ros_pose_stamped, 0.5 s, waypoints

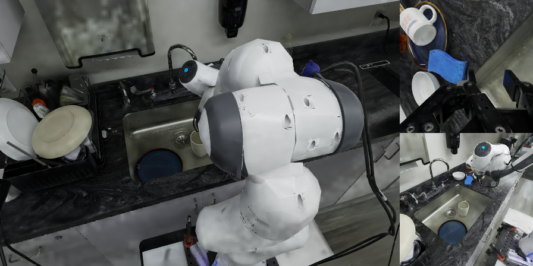R 502 -149 174, 29 -58 -76, -54 56 -63, 40. Camera -179 170 868, 62 -17 -76, -26 -97 0
pose: {position: {x: 0.5022, y: -0.1486, z: 0.1744}, orientation: {x: -0.319, y: 0.882, z: -0.345, w: 0.040}}
gripper: {position: 0.0402}

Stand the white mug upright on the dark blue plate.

pose: {position: {x: 0.6206, y: -0.3256, z: 0.1192}, orientation: {x: -0.480, y: 0.706, z: -0.516, w: 0.061}}
gripper: {position: 0.0403}
